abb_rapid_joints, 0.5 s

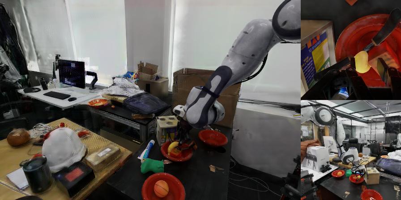R joints -2 57 3 -104 6 176 -68, 664 2 93, 25 2 -97, -83 53 -20, 41. Camera 244 584 604, 71 -61 -35, -65 -76 1
MoveAbsJ [-2.4,56.8,2.7,-104.2,6.3,176.5,-67.6], vmax, fine, tool0;
g_MoveTo 41.1;

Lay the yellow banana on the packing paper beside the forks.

MoveAbsJ [-2.5,61.8,3.1,-99.0,6.2,177.8,-67.8], vmax, fine, tool0;
g_MoveTo 41.6;
